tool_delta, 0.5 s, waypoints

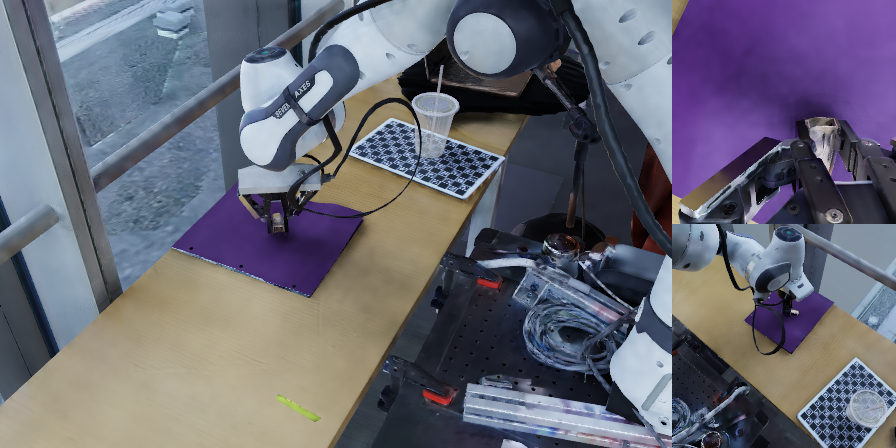R -108 795 985, 0 100 1, -99 0 -11, 26. Camera 826, 0 63 78, 100 0 0

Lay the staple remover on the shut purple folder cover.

R501500501500501500481
